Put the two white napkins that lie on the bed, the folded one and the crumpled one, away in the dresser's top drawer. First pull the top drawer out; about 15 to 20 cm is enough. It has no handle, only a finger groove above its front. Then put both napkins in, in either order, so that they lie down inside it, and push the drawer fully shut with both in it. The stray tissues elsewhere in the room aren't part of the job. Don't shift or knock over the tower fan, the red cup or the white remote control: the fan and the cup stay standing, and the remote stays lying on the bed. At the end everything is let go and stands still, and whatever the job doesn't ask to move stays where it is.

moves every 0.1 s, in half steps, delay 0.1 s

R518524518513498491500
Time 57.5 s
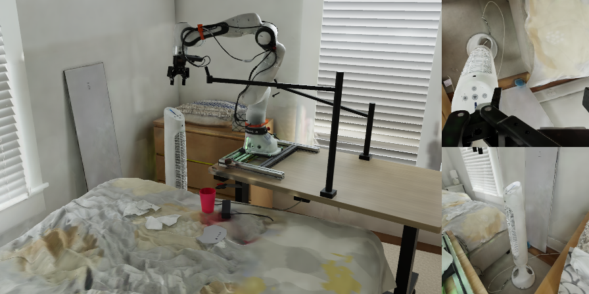C520 R442631858492599486435484426089e564557837

R537548538528494483500
R554570556539492474500
R563580563546494472500
R565586569548494471500
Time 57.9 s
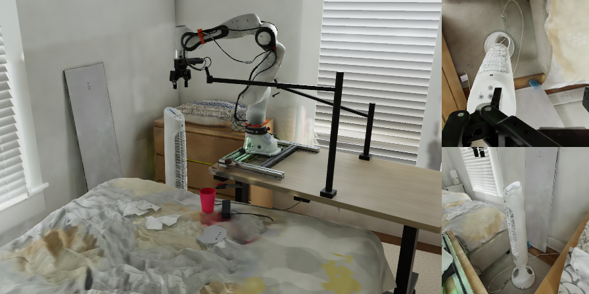C520 R447638863500600498438499422089e563557836

R566588574548494471500
R566592578550494473500
R568596581550494473500
R570600586549494475500
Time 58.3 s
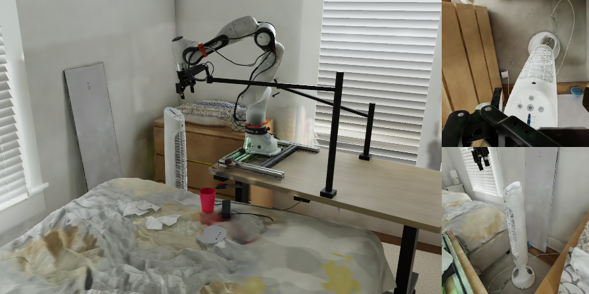C520 R457651873516596522444527422089e561557835

R572606588549494475500
R576614594549494475500
R580620597547492474500
R581626597545492476500
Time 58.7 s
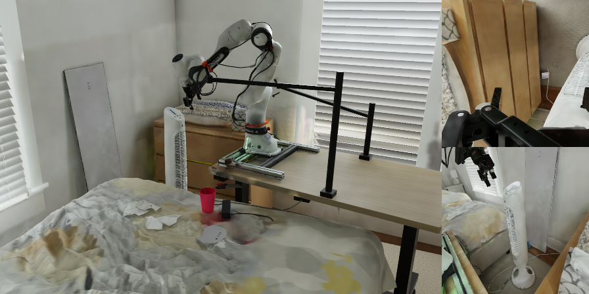C520 R469667886528584546453554430089e555556835

R581632597542492477500
R580636597538494478500
R576640594535494481500
R573646591528496483500
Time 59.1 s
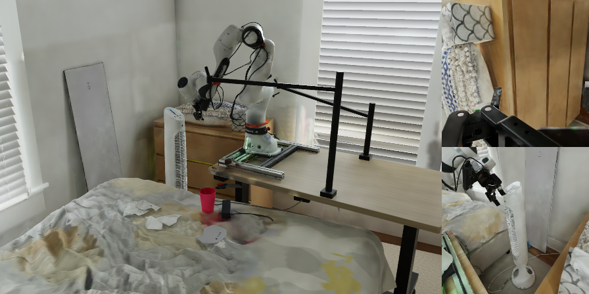C520 R482684902536566566466575443089e542557843

R572648588525496485500
R573648591523500486500
R572650593520500487500
R569652596517502491500
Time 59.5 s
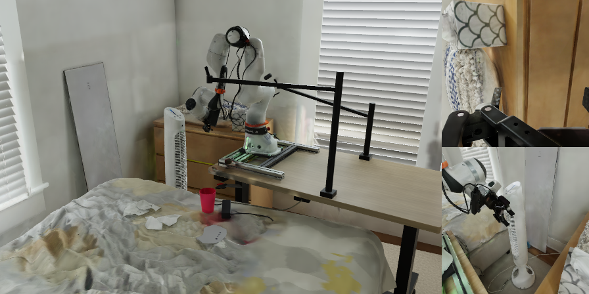C520 R495704915538553576475585453089e525563863

R566654599517502491500
R568654602517502493500
R570656602517500493500
R570656602517500493500
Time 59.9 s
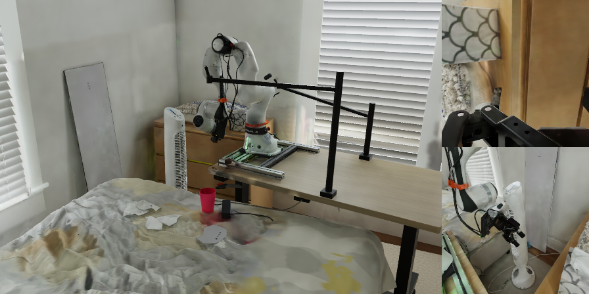C520 R507724929540545580480589460089e510578884

R572656603519500493500
R570654602519500493500
R570654602519498493500
R547612574514498494500
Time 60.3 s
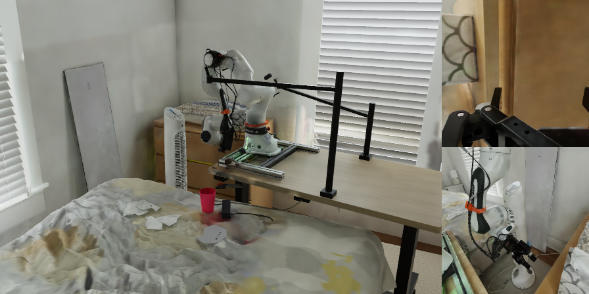C520 R518745943542538583484593466089e501600898

R524570545511498497500
R504532522508500500500
R492506514507498504500
R490494512505498504500
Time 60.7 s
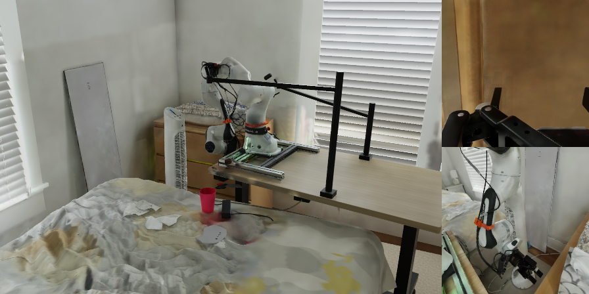C520 R524758949543534584487594469089e498615904

R493492510505498504500
R496492507
R497494503
hold
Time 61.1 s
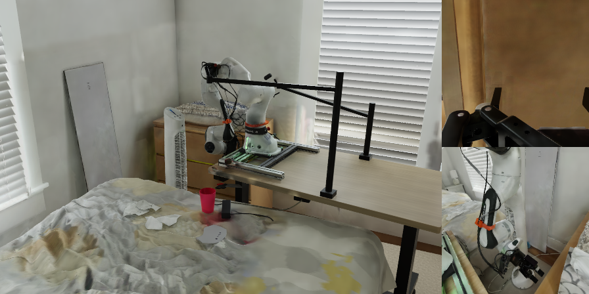C520 R523757951542532585486595471089e498615904

hold
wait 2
R502484501
R503468505
R506470508
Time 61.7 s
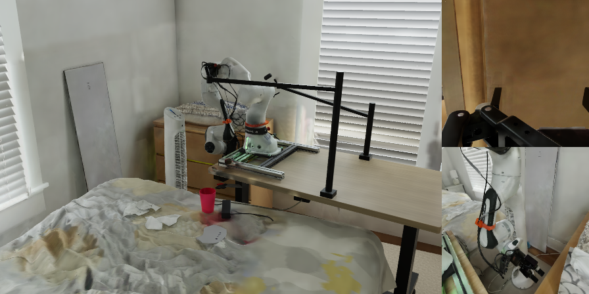C520 R523757951542532585486595471089e498615904

R508474509
R514482517
R519490520
R522496525
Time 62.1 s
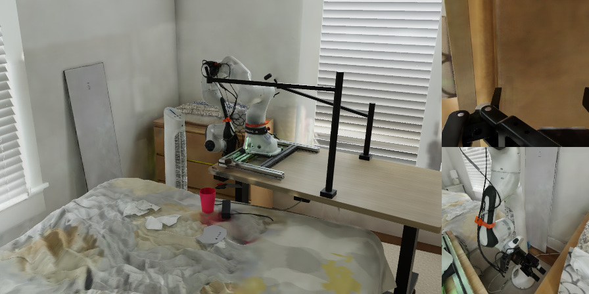C520 R523753953541531586486595472089e499613904

R523500528
R523504528494504500500
R522506530494504500500
R519508529494504500500
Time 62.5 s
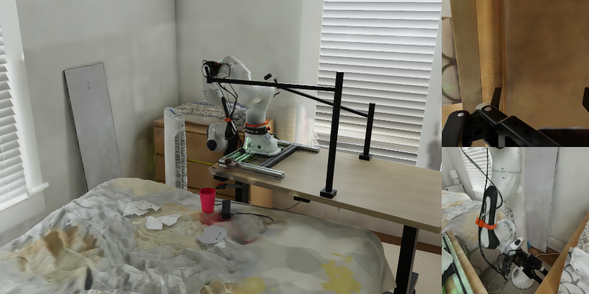C520 R525752957541530586487595473089e500612905

R517510528494504500500
R514510523494504500500
R514508523494504498500
R513508519
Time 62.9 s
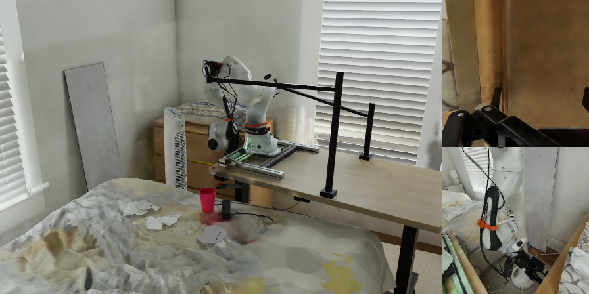C520 R526753959541531586485595473089e501612906

R512506516
R510512516
R511518514
R511522514
R509526511
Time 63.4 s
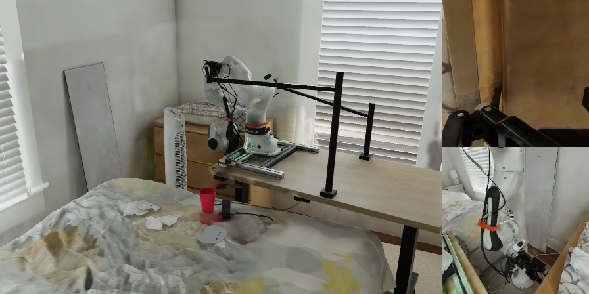C520 R527753960541531586485595473089e501612906

R508532507
R507532504
R507530504
R505526504
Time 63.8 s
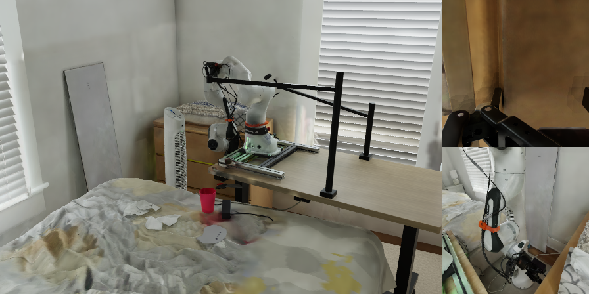C520 R527755960541531586485595473089e501614906

R505526504
R505526504
R505526504
R505526504
R505526504
R505526504
R505526504
R505526504
R505524504
R505524504
R505526504
R498532491
R492538477
R490540470
R486540462
R480540454494502498500
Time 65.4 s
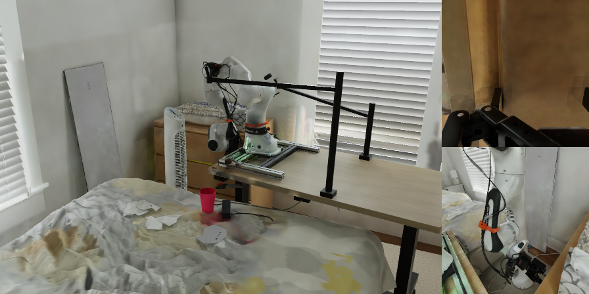C520 R527755960541530586486595474089e501614906

R478542448492502500500
R473542438492502500500
R470542433492500500500
R467540423491500502500
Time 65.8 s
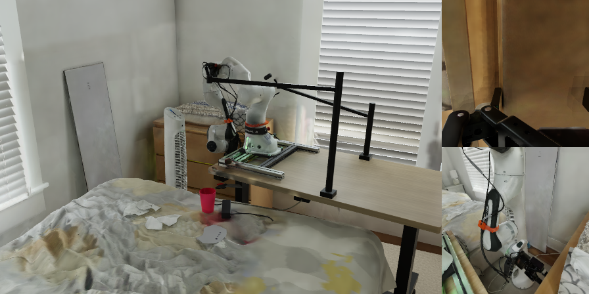C520 R526755958542529586486596475089e500615906

R462540418491500502500
R458540410491500502500
R457540406491500502500
R453540398491500503500
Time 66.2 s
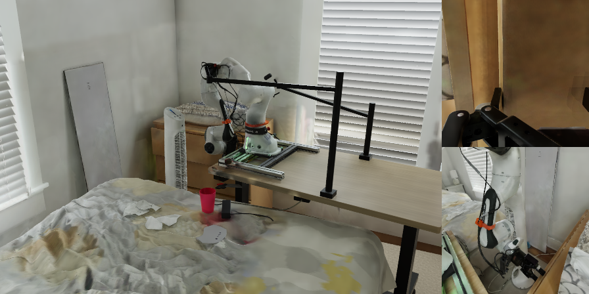C520 R523755951543528586487596475089e497616903

R452540396491500503500
R449540391491498503500
R448540388491498503500
R446540388491498502500
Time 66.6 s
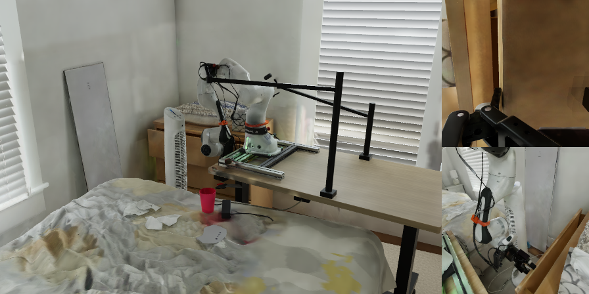C520 R518755941543528586487596475089e493616899

R446540386491500502500
R447540390491500502500
R450540393491500503500
R454534403491502503500
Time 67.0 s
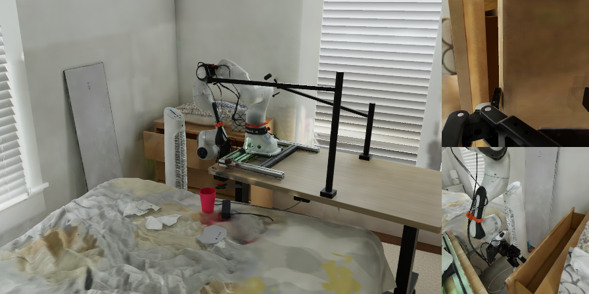C520 R511755929542529586487596474089e489617894

R457528408491502502500
R465524423493502502500
R469520435494502500500
R479520452
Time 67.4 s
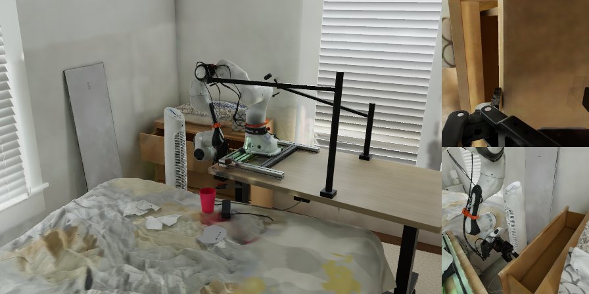C520 R507755918541530586487595473089e486618890

R485520466
R490520476
R493520481
R493520481
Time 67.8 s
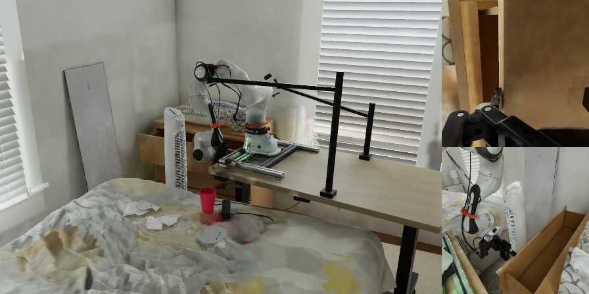C520 R505755916541531586487595472089e485618889

R493520481
R493520481
R494520484
R494520484
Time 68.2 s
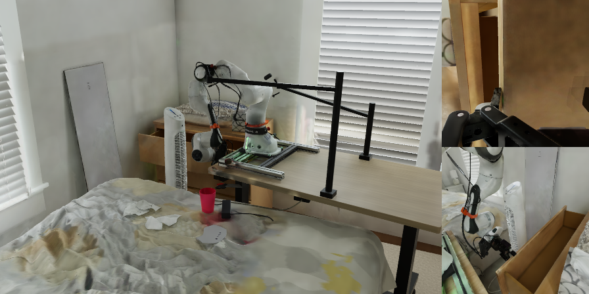C520 R505755915542530586487595473089e485618888

R494520484
R494520484
R494520484
R494520484
R494520484
R494520484
R494520484
R494520484
R494490484488500505500
R493460481481500507500
R479434452466500511500
R469408428453500511500
R464390406447500509500
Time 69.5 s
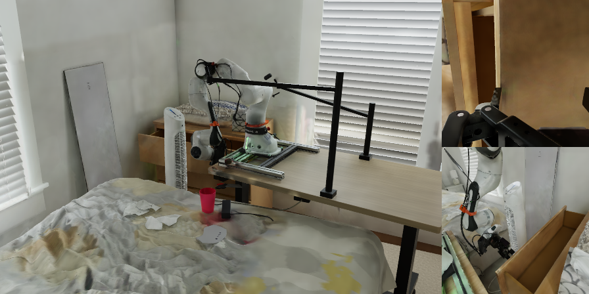C520 R501754910541539583483592465089e487612888

R466382396446498507500
R470384391446496507500
R474390390446496507500
R478394393446496505500
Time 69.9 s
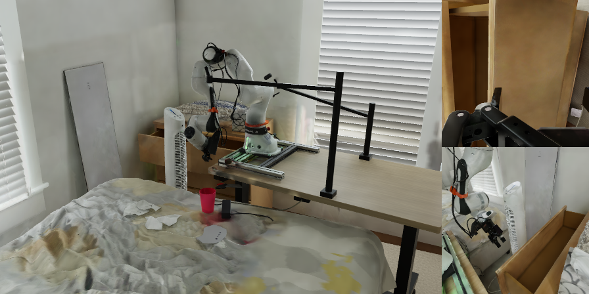C520 R491743891538564567477577440089e497592886

R479398396448494505500
R476404399448494505500
R476408399450494506500
R475412396452492507500
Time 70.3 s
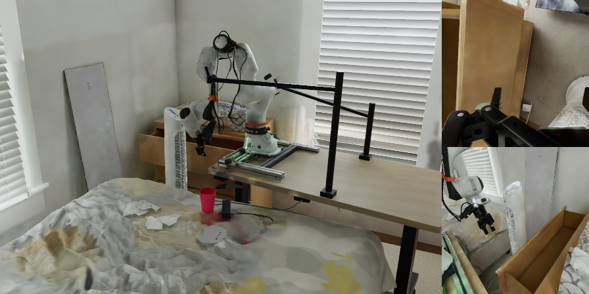C520 R482732870534583544474554420089e510576879

R473416394453492509500
R469422388455492510500
R467428386457492510500
R465440381461490511500
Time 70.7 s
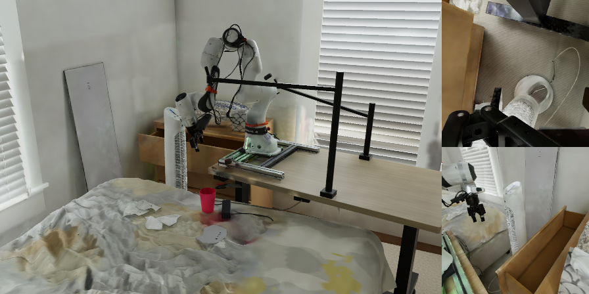C520 R472720848529594519473527407089e520566872

R462452376465490512500
R459464371469490514500
R453472365471490514500
R449480355475490513500
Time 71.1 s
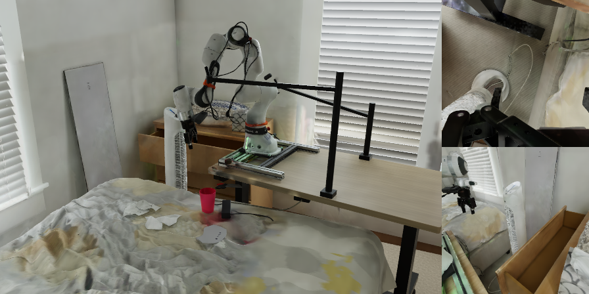C520 R464711825520598501476506403089e522564867

R446488344477490514500
R446498340481492513500
R446506340488494513500
R443516341495494515500
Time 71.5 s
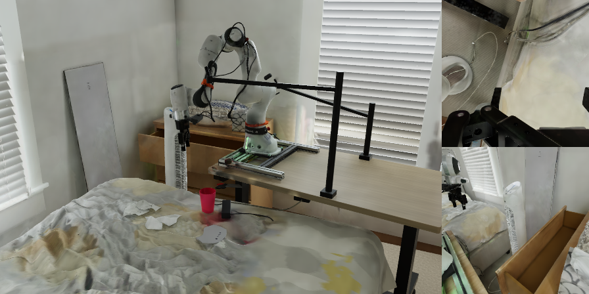C520 R454708800511599489483491402089e515567864

R440524344501492517500
R438532346507492519500
R435538347511492520500
R431542346513494520500
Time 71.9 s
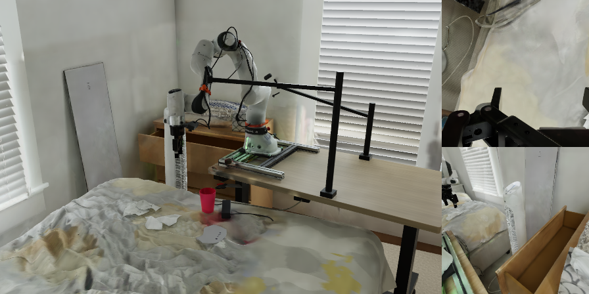C520 R447709773503599488489488401089e503573853

R429544345514494523500
R426546349518494522500
R422546349520494523500
R418546350520494525500
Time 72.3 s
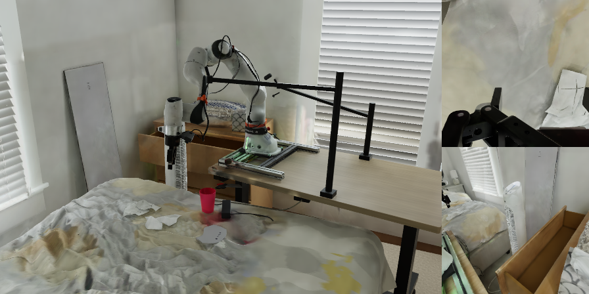C520 R439714747492599492496492400089e494583836

R414544347520494525500
R430536398515498519500
R447526447511500512500
R459514492508502509500
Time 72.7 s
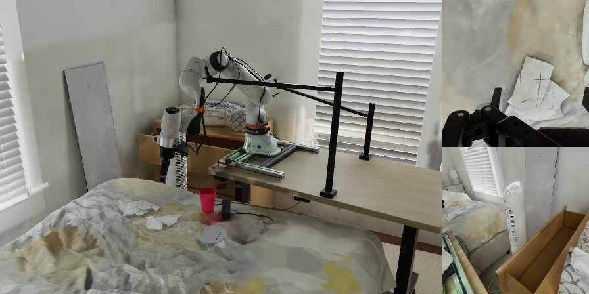C520 R432719725484599497500497400089e490595818

R464504516507502506500
R472498523507502506500
R481494521507502506500
R489496517505500504500
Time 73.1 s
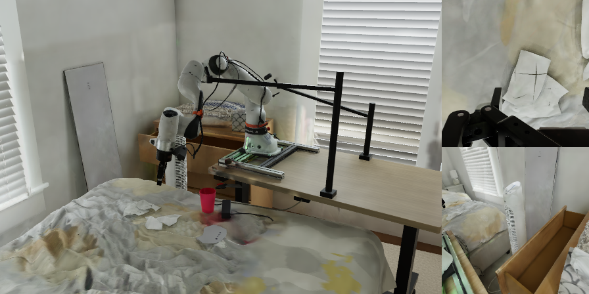C520 R428721723482598498500498400089e488599816

R497496511
R500496508
R503496505
R503494505
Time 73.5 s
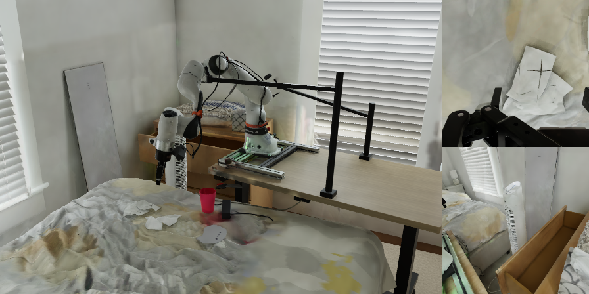C520 R427721725481598500500500400089e488599816

R503494503
R503496503
R503496503
R505498504
R505500504
R505500504
